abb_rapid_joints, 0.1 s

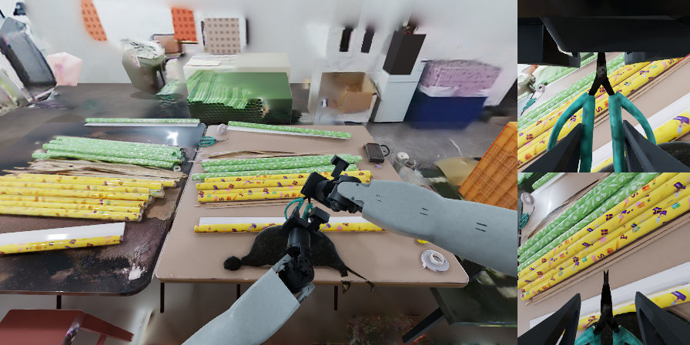R joints -66 -47 82 106 -125 9 -57, 671 -104 189, 74 11 -66, -26 -86 -44, 53. L joints 16 17 -49 -102 5 30 -31, 616 -65 144, 97 -21 -12, -24 -86 -44, 39. Torso joints -345. Base. Camera 155 61 694, 76 1 -65, 1 -100 -1
T_ROB_R: MoveAbsJ [-66.0,-47.3,82.2,106.4,-124.5,9.0,-56.9], vmax, fine, tool0;
T_ROB_R: g_MoveTo 53.5;
T_ROB_L: MoveAbsJ [16.4,17.5,-49.1,-101.6,5.0,29.9,-30.7], vmax, fine, tool0;
T_ROB_L: g_MoveTo 39.4;
Set_torso [-345.0];
Set_base [0.0,0.0,0.0];

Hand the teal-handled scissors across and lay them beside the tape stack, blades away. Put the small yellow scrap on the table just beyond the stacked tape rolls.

T_ROB_R: MoveAbsJ [-66.0,-46.8,82.2,105.7,-124.4,9.0,-56.6], vmax, fine, tool0;
T_ROB_R: g_MoveTo 12.8;
T_ROB_L: g_MoveTo 33.0;
